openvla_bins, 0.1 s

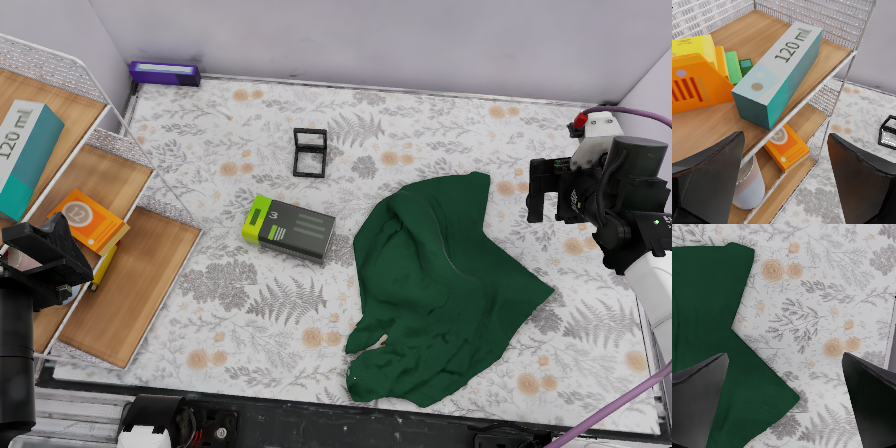R 374 -47 733, 5 -39 92, 99 -10 -10, 92. L -315 7 435, -32 -84 43, 95 -30 13, 70. Camera 854, 2 -39 -92

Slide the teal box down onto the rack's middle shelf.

128 128 128 128 128 128 254 125 128 128 128 127 126 194
